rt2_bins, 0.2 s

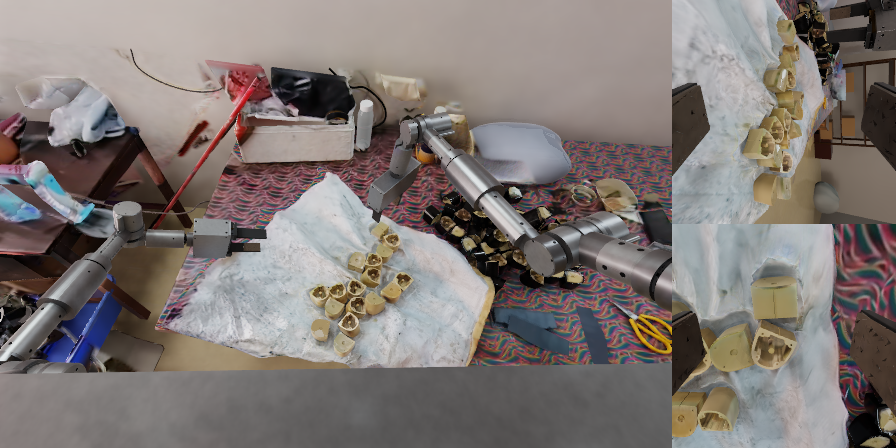R 671 -163 147, 8 3 -100, 69 -73 3, 78. L 561 196 153, 18 -92 -34, -12 -37 92, 78. Base. Camera 87 -3 884, 59 -1 -81, -2 -100 0

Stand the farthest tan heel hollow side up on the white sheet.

0 129 131 127 127 133 135 1 126 125 127 119 133 123 0 128 128 128
